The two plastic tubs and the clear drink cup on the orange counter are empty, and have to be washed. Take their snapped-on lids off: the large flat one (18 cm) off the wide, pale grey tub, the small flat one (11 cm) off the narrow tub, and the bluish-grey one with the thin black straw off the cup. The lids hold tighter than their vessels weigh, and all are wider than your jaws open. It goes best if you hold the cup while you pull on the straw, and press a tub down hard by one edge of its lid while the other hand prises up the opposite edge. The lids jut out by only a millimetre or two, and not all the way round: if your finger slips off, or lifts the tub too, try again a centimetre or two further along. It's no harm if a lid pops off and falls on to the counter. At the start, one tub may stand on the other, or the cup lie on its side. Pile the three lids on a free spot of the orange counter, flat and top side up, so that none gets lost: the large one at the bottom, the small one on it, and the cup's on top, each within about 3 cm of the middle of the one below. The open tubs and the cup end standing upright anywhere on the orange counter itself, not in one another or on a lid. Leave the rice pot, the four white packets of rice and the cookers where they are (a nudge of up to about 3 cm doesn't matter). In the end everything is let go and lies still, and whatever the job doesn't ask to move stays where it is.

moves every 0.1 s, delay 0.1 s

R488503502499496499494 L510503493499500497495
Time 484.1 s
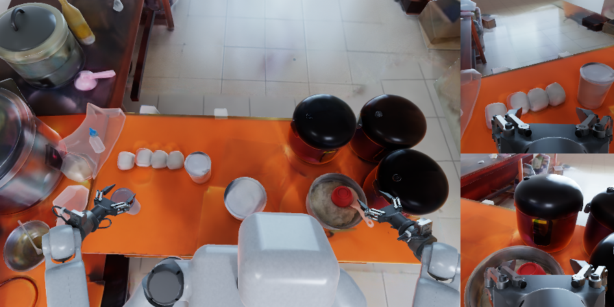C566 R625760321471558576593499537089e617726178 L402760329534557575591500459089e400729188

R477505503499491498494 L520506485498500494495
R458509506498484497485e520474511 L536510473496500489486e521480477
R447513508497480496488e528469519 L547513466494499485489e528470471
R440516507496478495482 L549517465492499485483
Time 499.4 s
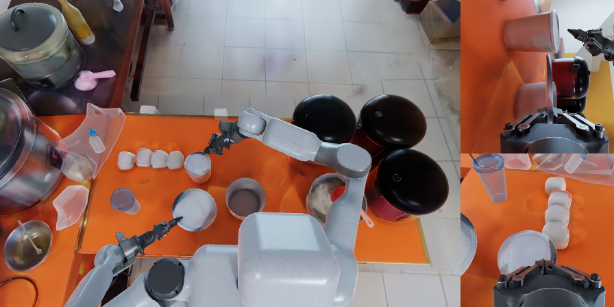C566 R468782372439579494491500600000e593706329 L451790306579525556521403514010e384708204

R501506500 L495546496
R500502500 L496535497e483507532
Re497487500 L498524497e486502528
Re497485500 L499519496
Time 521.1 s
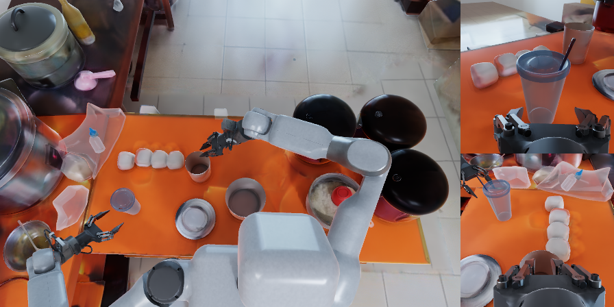C566 R468763366433574497496500600029e594678322 L381799313556549566577499436088e388720199

L500513510
L502508504
L501502503
L499500502
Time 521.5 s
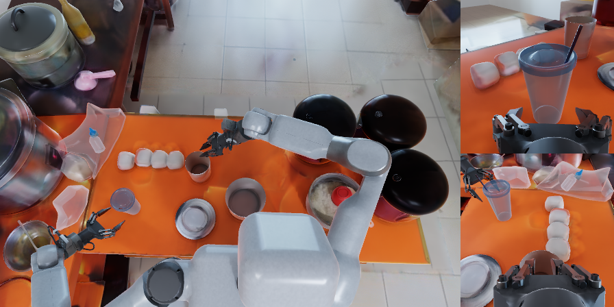C566 R468763366433574497496500600029e594678322 L382802315556550567577500436088e386722202

L499500502
L500500502
L500500502
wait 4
L503503505
L507506510
L513510515
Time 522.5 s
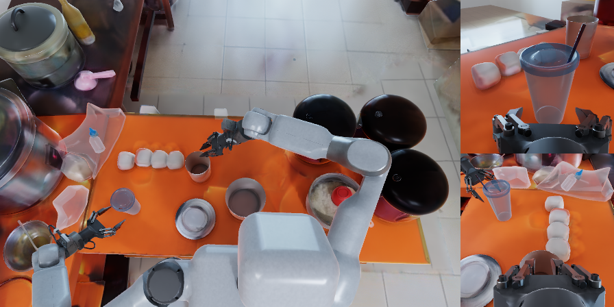C566 R468763366433574497496500600029e594678322 L382803317555550567577501436088e385722204

L516513518
L517514519
L517514519
L515512515499500499495
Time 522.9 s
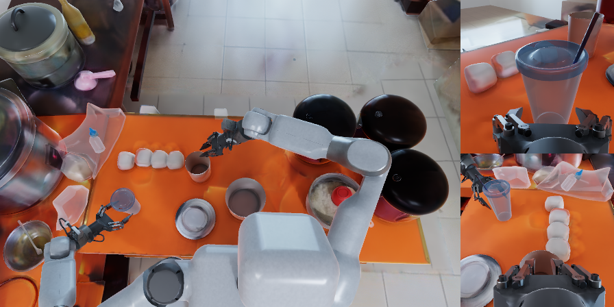C566 R468763366433574497496500600029e594678322 L389810326555550567577501436088e383724208

L513509512500501499495
L507505507500500500479
L502501502500500500481
L501500499499500500487
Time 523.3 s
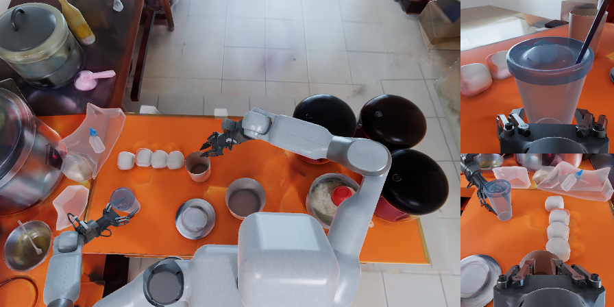C566 R468763366433574497496500600029e594678322 L392811329555549567577501436080e382725211

L500501499499500500487
L500501499500500500487
hold
hold
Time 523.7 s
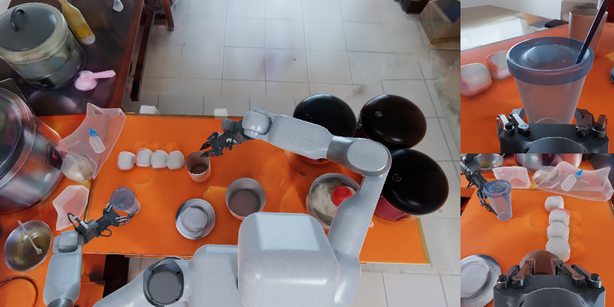C566 R468763366433574497496500600029e594678322 L392811329555549567577501436079e382725211

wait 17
L500495500
L500489500
L505482503
L509476507501499500490
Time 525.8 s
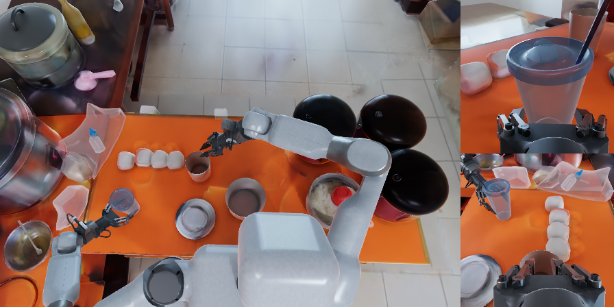C566 R468763366433574497496500600029e594678322 L392809328555550567577500437079e383724209

L524482514501495500490
L536489521502492500490
L547490523502493499490
L548492523501493499490
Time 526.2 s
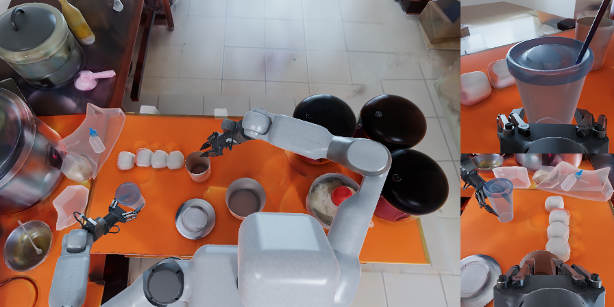C566 R468763366433574497496500600029e594678322 L402806334546551573584500446079e385724205

L549491523502493499490
L549491523502493499490
L549491523501492499490
L550490524502492499490
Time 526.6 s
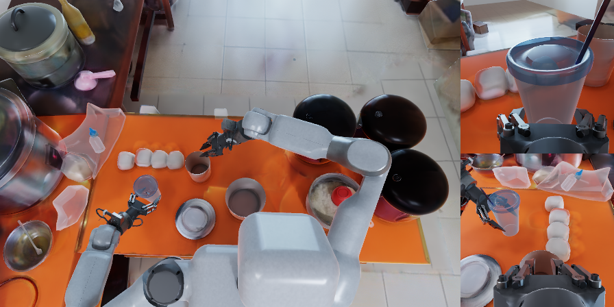C566 R468763366433574497496500600029e594678322 L421805343533551579592501461079e385728206

L546493521502494499490
L540497518501496498490
L527502513
L517506508e497511511
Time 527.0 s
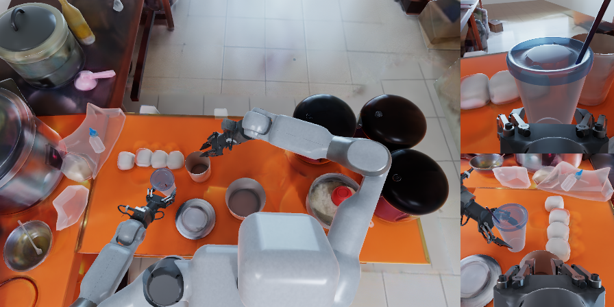C566 R468763366433574497496500600029e594678322 L434807348530550581594499466079e383733211

L508506505e500509506
L504503505
L502499504
L500496504
